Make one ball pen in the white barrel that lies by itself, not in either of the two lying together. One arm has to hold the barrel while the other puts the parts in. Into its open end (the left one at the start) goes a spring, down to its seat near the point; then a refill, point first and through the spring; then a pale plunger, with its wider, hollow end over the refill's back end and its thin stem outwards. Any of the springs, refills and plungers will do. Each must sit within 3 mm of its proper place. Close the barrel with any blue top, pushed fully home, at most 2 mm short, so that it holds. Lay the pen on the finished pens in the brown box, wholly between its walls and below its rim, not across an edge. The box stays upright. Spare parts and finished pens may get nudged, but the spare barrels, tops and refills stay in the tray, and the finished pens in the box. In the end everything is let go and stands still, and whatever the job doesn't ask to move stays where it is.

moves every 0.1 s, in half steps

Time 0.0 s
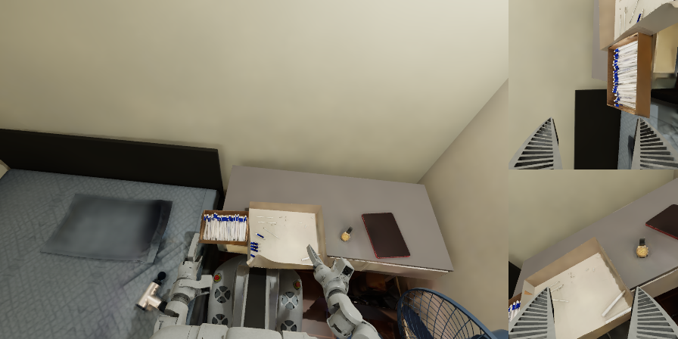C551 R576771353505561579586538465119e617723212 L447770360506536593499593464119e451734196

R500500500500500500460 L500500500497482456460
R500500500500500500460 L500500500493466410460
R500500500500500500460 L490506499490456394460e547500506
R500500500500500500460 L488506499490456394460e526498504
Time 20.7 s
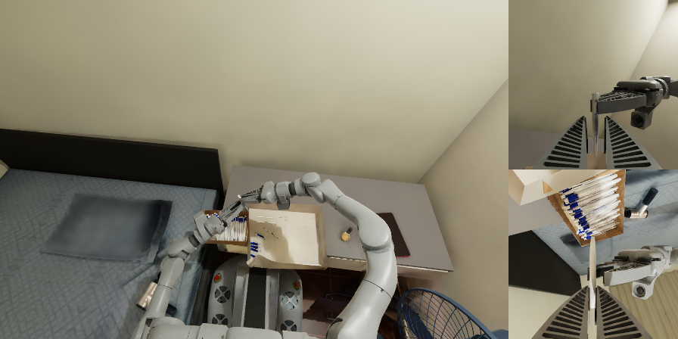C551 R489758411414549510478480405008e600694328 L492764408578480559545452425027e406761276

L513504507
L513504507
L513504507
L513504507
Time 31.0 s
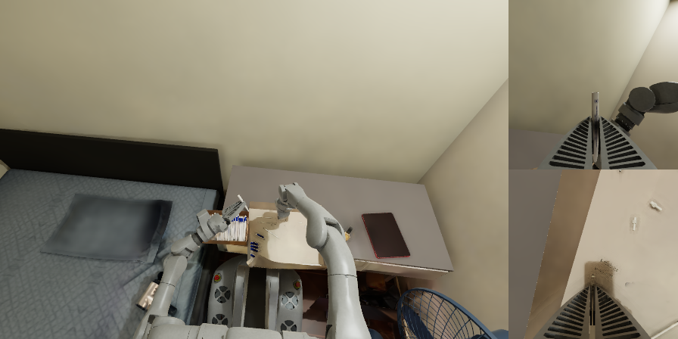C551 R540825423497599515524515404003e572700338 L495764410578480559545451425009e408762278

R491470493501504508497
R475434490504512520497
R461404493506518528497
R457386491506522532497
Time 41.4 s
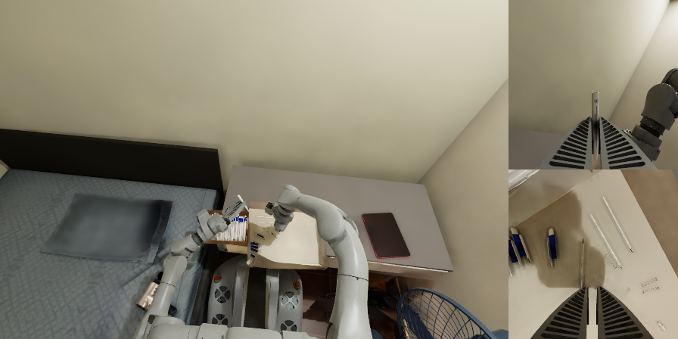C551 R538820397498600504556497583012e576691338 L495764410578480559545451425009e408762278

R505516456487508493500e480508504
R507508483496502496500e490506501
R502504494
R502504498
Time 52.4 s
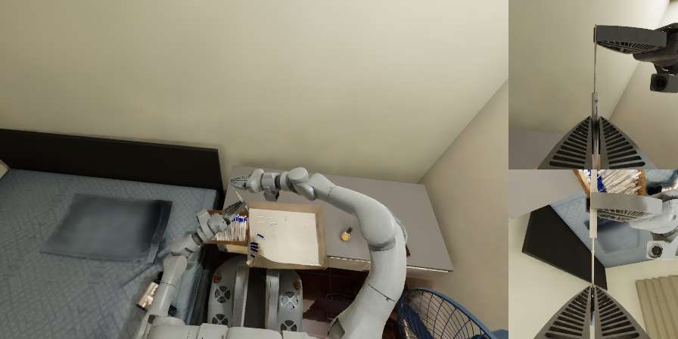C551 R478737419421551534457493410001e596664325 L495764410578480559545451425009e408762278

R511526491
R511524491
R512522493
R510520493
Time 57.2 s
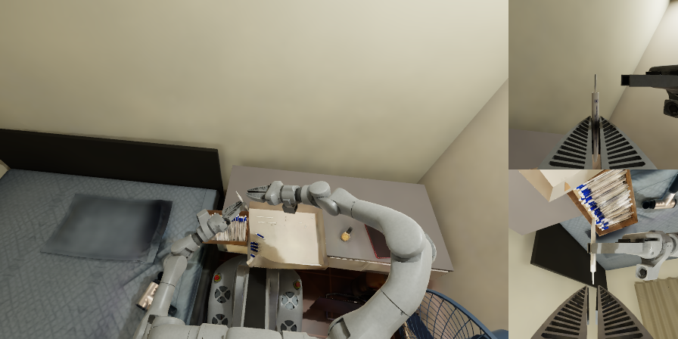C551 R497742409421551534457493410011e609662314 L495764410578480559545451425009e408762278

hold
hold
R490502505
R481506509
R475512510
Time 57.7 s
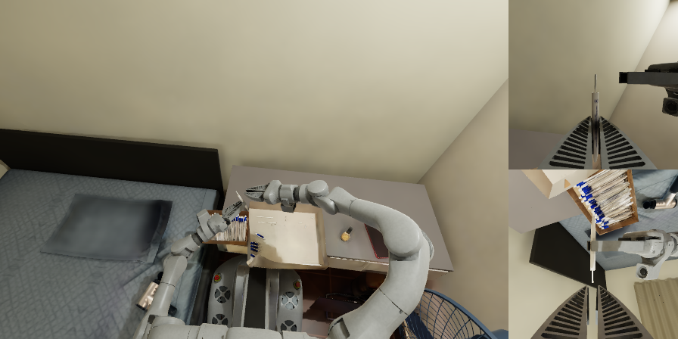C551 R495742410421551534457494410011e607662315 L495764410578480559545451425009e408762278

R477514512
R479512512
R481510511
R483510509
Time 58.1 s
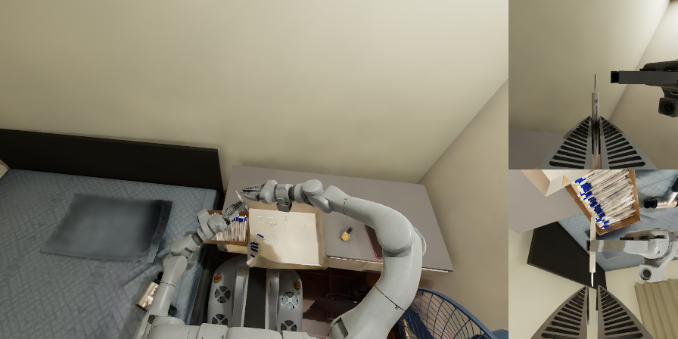C551 R491744411421552534457494410011e605663318 L495764410578480559545451425009e408762278

R485508509
R485506509
R485504509
R490504507
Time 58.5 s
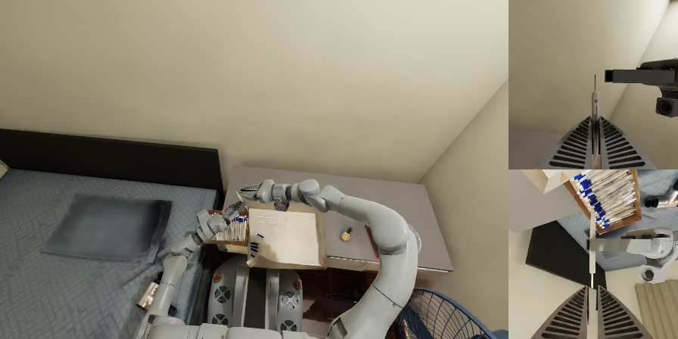C551 R489745412421552534457494410011e603664320 L495764410578480559545451425009e408762278

R492504507
R490504507
R488504507
R490504507
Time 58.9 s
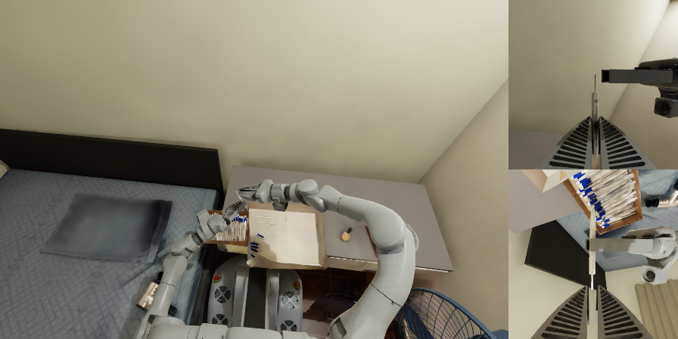C551 R487746413421552534457494410011e602665321 L495764410578480559545451425009e408762278

R492504507
R492504507
R492502507
R492502505
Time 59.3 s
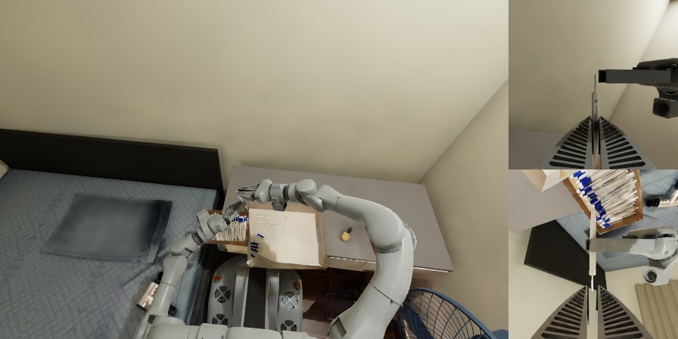C551 R486747413421552534457494410011e601665322 L495764410578480559545451425009e408762278

R492504505
R490504507
R490502507
R492502507
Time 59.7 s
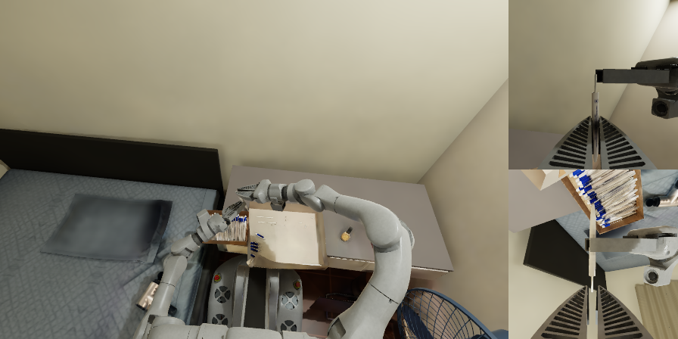C551 R485748414421552534457494410011e600666323 L495764410578480559545451425009e408762278

R492504507
R492504507
R492502505
R494500504
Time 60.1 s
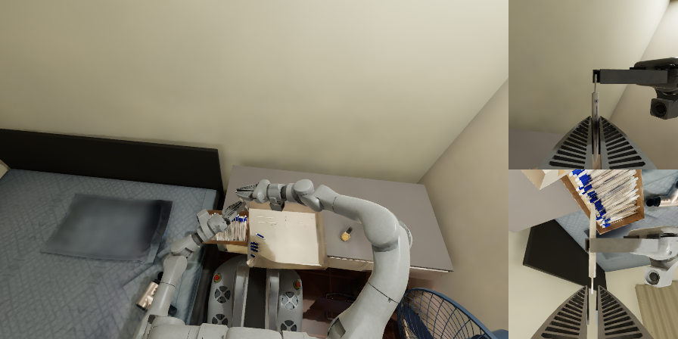C551 R484748414421552534457494410011e600666323 L495764410578480559545451425009e408762278

R496500504
R496500504
R496500504
R496500504
hold
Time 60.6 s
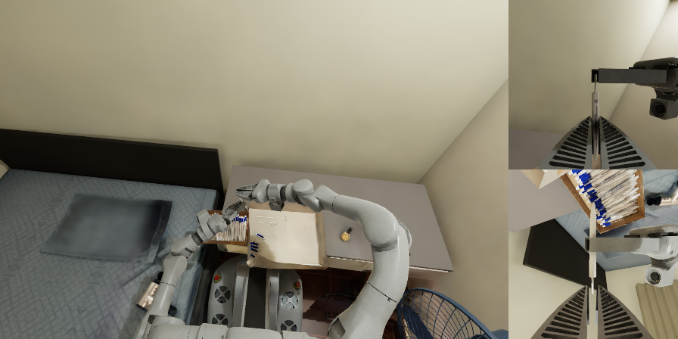C551 R484748415421551534457493410011e599666323 L495764410578480559545451425009e408762278

hold
hold
hold
R500500500500500500488
R500500500500500500488
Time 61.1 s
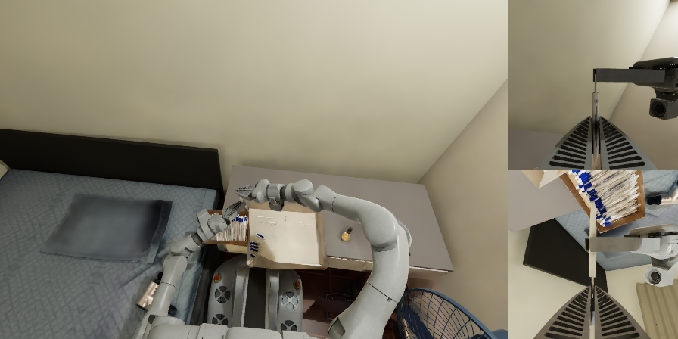C551 R484748415421551534457493410001e599666324 L495764410578480559545451425009e408762278

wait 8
R502502500
R502502498
R504504498
R504506498
R504506498
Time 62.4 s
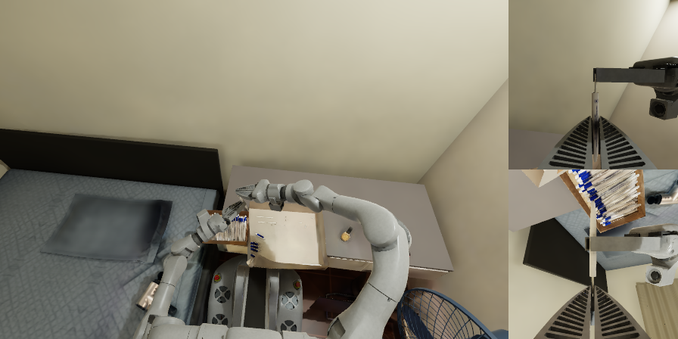C551 R484748415421551534457493410001e599667324 L495764410578480559545451425009e408762278

R506508498
R506512496
R506512496
R500500500
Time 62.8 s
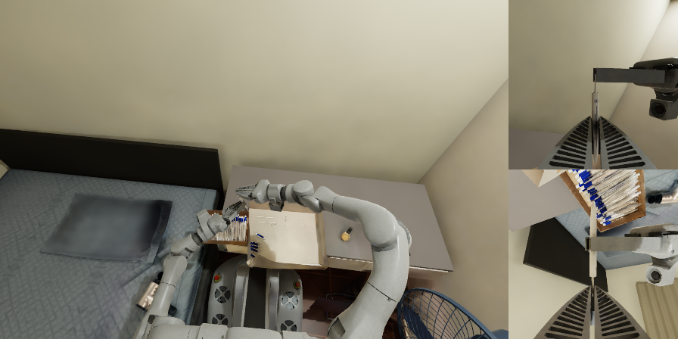C551 R484748415421550535457493410001e600667324 L495764410578480559545451425009e408762278

R500500500500500500499
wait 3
R498494500
R494486502
R490480505
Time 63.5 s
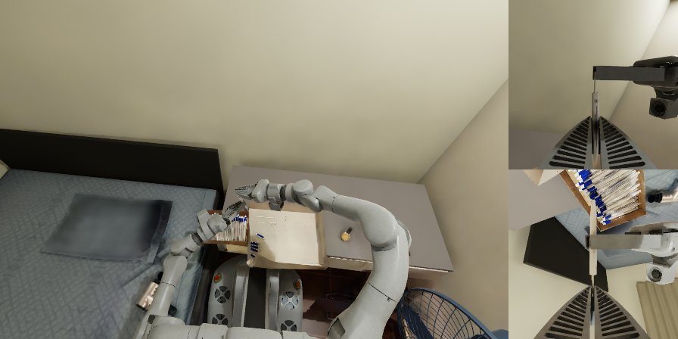C551 R483747416421550535456493410001e599666324 L495764410578480559545451425009e408762278

R488476505
R494486502
R498494500
hold
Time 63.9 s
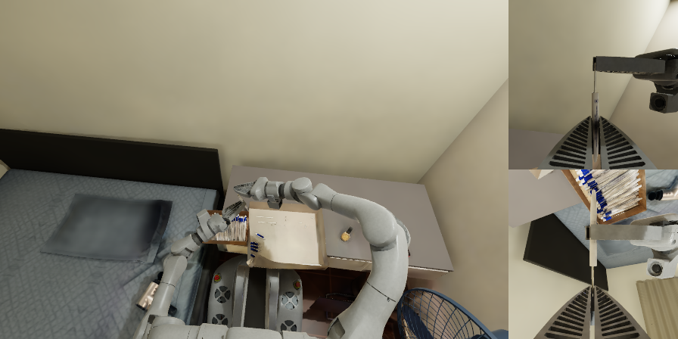C551 R482745416421550535456493410001e598665324 L495764410578480559545451425009e408762278

hold
hold
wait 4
R500500498
R500502496
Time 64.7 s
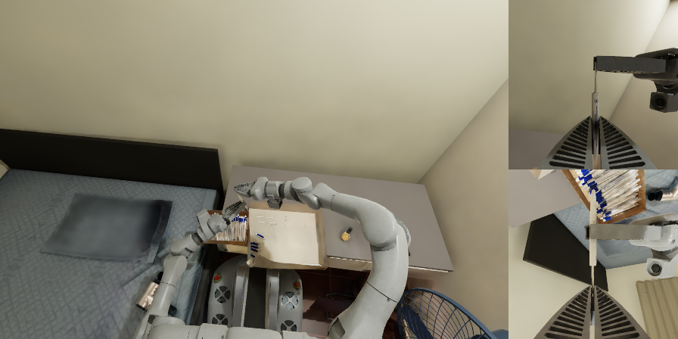C551 R482745416421550534457493410001e598665324 L495764410578480559545451425009e408762278

R502506496
R504506498
R506506500
R506508500
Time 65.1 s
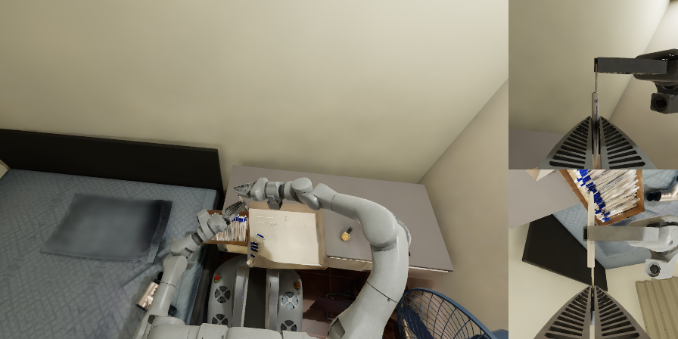C551 R482745415421550534457493410001e598665324 L495764410578480559545451425009e408762278

R506510500
R506510498
R506510498
R506510498
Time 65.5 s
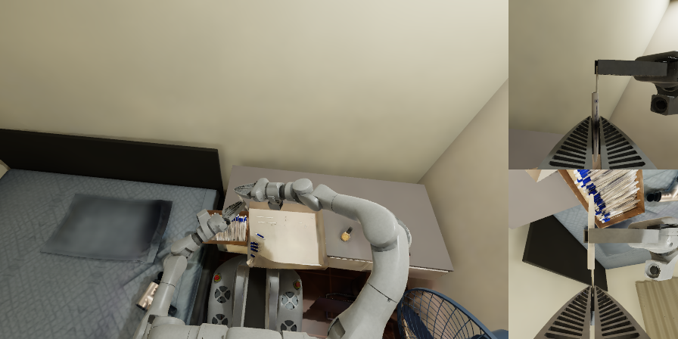C551 R482746415421550534457493410001e599665323 L495764410578480559545451425009e408762278

R504510498
R506512498
R506514498
R506514498
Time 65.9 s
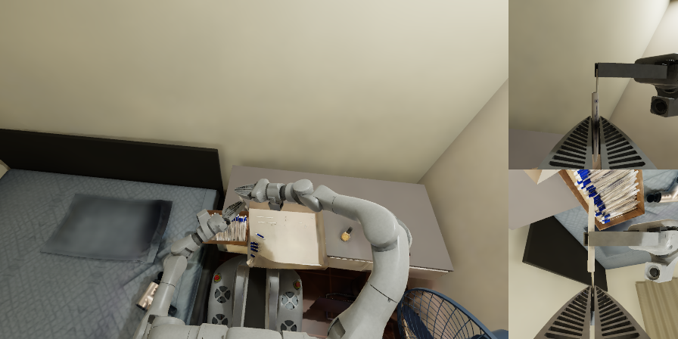C551 R483747415421550534457493410001e599666323 L495764410578480559545451425009e408762278

R506512498
R506512498
R506512498
R506512498
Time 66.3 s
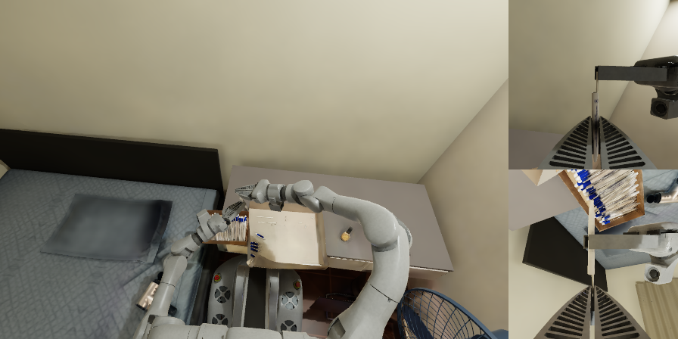C551 R483747414421550534457493410001e599666323 L495764410578480559545451425009e408762278

R506514498
R506514498
R500500500
R500500500
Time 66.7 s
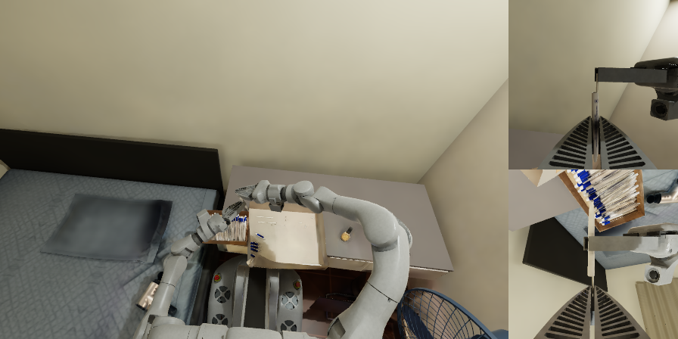C551 R484748414421550534457493410001e600666323 L495764410578480559545451425009e408762278

hold
hold
hold
R496494504
R492486507
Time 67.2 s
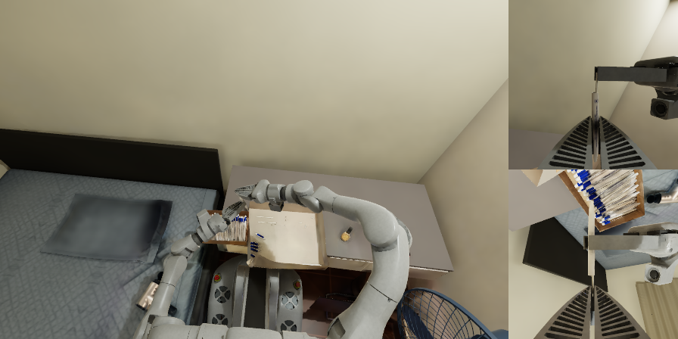C551 R483747415421550535457493410001e599666323 L495764410578480559545451425009e408762278

R489482509
R487482511
R492492507
R500502500
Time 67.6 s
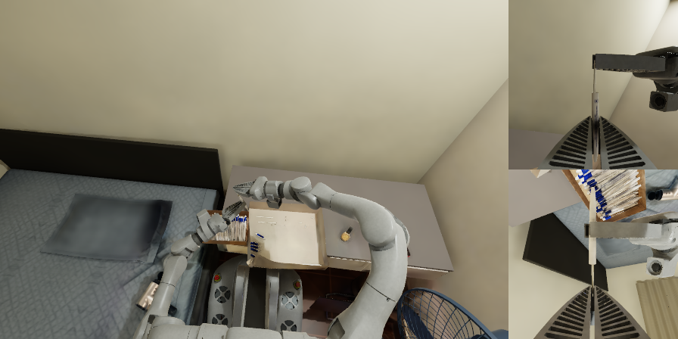C551 R481744416421550535457493410001e597665324 L495764410578480559545451425009e408762278

R504506498
R502506498
R504508498
R506508498
R506510498
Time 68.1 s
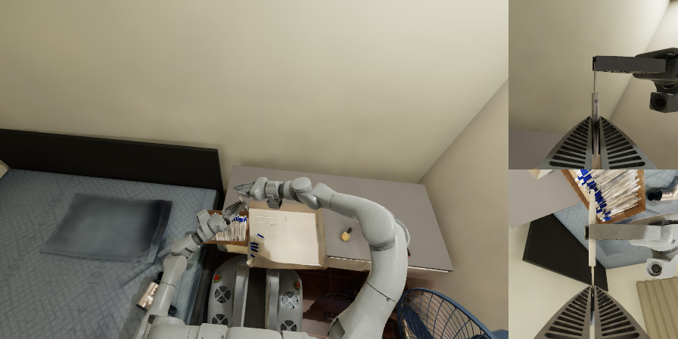C551 R482745416421550534457493410001e598665324 L495764410578480559545451425009e408762278

R504508498
R502506498
R502506500
R504506500
R504506500
R502504500
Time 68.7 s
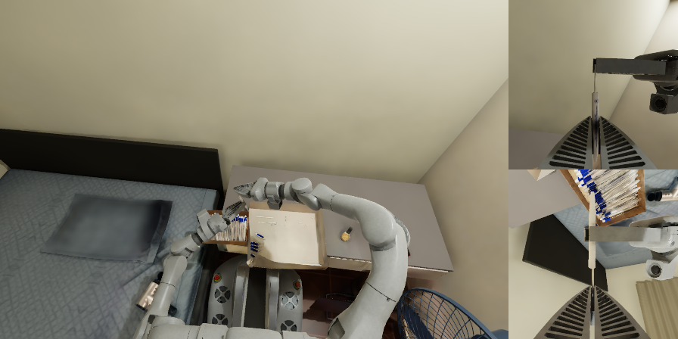C551 R482746416421550534457493410001e598665324 L495764410578480559545451425009e408762278

hold
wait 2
R502504500
R502504500
R502504498
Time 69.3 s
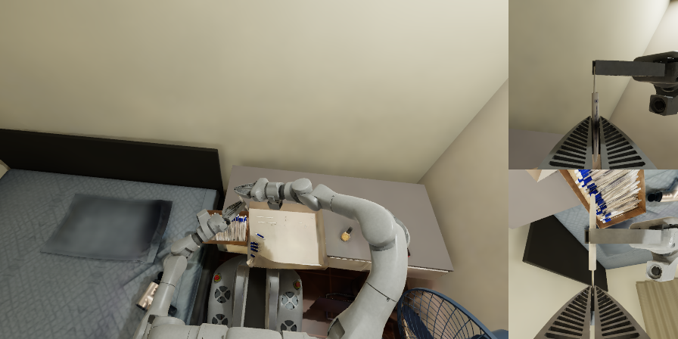C551 R482746416421550534457493410001e598665324 L495764410578480559545451425009e408762278

R502504498
R504504498
R504504500
R502504500
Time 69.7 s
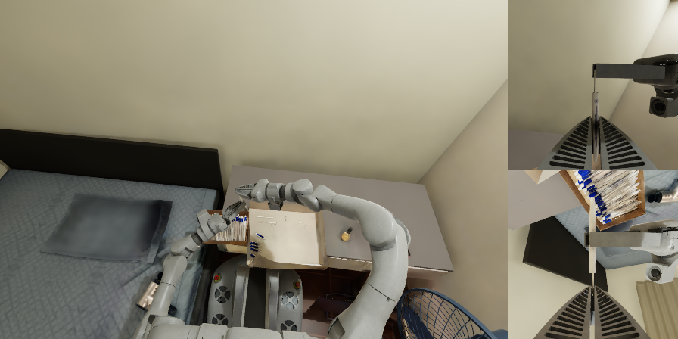C551 R483747415421550534457493410001e598665324 L495764410578480559545451425009e408762278

R502504500
R502504498
R504504498
R504504498
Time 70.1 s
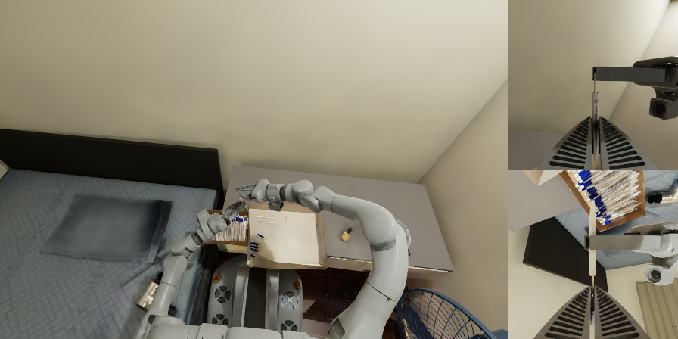C551 R483748415421550534457493410001e599666324 L495764410578480559545451425009e408762278

R502504500
R502504498
R504504498
R504504498
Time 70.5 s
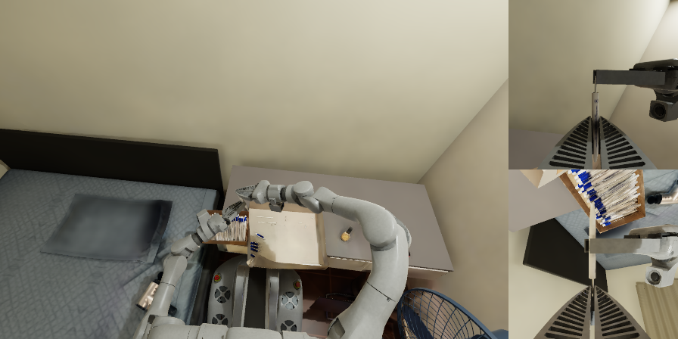C551 R484749415421550534457493410001e599666324 L495764410578480559545451425009e408762278

R502504500
R502506498
R504506498
R504506498
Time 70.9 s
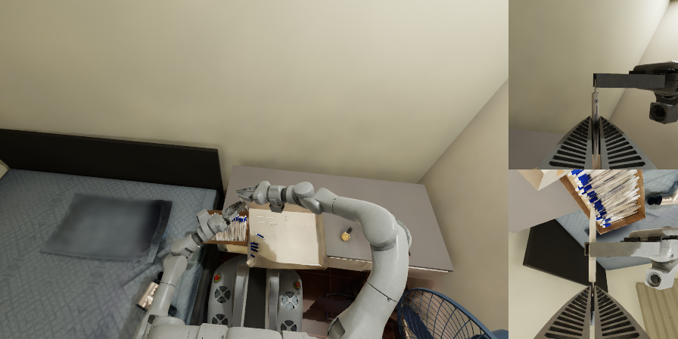C551 R484750414421550534457493410001e599666323 L495764410578480559545451425009e408762278

R502504500
R502504498
hold
hold
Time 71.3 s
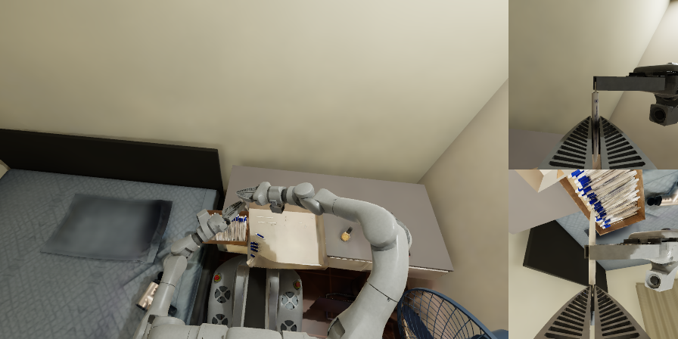C551 R485751414421550534457493410001e600667323 L495764410578480559545451425009e408762278

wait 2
R500500500500500500514
R500500500500500500512
R500500500500500500509
hold
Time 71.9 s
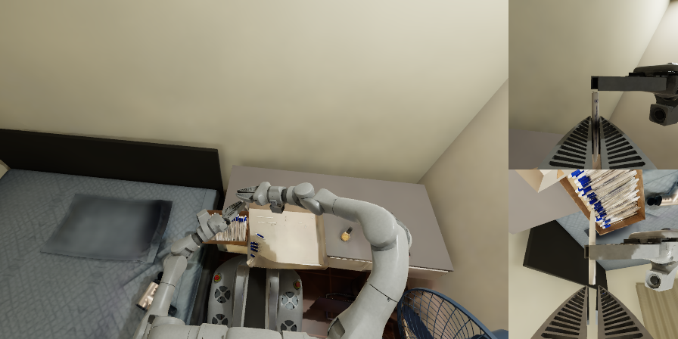C551 R485751414421550534457493410011e600666323 L495764410578480559545451425009e408762278

hold
hold
R523482490
R549466480
R558448478
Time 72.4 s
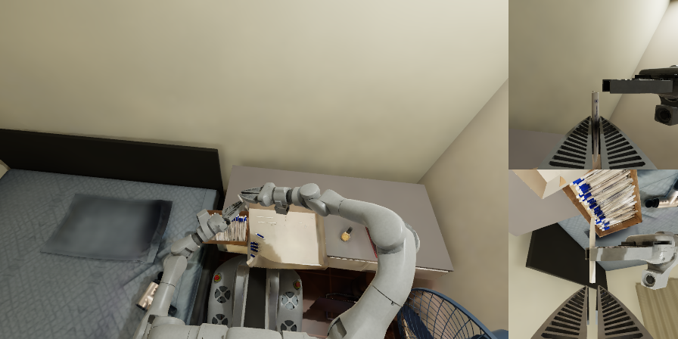C551 R491748411421551534456493410011e603664320 L495764410578480559545451425009e408762278

R556444476
R533462485
R512480495
R502496498
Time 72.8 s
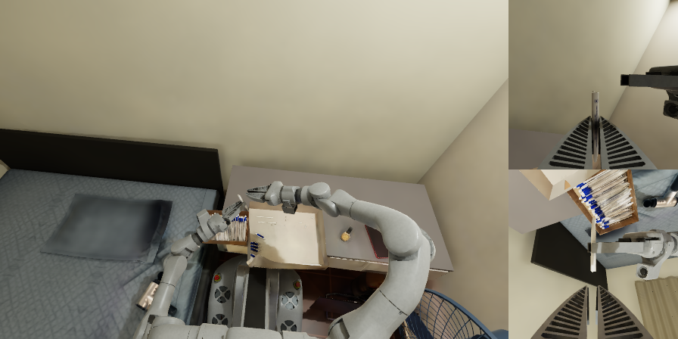C551 R497742409421550535456493410011e607660314 L495764410578480559545451425009e408762278

hold
R504508498500496498500e498502502
R514536501501492490500e493510513
R533578508502486478500e486522525
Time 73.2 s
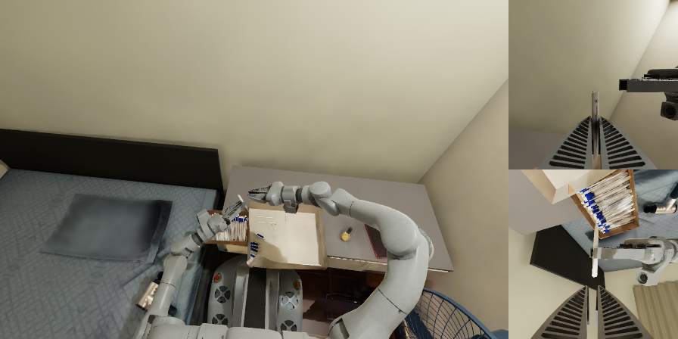C551 R499747409422554532460497408011e606662316 L495764410578480559545451425009e408762278

R551620508501480466500e477534538
R571648509503474458500e467544547
R591670507500470452500e462554551
R615684505498470444500e458566551
